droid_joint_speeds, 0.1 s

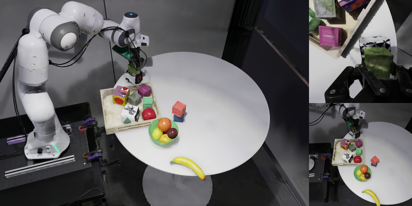R joints 17 15 16 -120 -5 135 6, 493 309 119, -1 0 -100, -51 86 0, 49. Camera 282 -898 1222, 17 63 -76, 96 -27 0

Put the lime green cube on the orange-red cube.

[-0.22, -0.14, -0.05, 0.01, 0.08, -0.14, -0.33, 0.90]
